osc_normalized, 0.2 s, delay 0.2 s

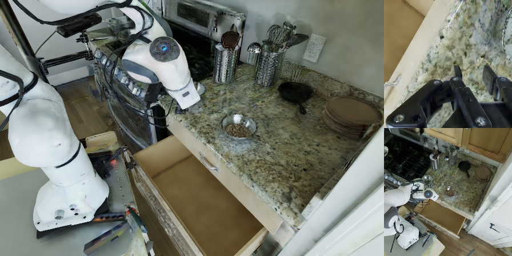R 423 125 95, 33 40 -85, 58 63 52, 33. Camera 160 -483 586, 31 66 -68, 91 -42 0

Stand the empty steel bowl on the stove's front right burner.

[0.045, 0.118, -0.006, -0.013, -0.006, 0.039, 0.24]
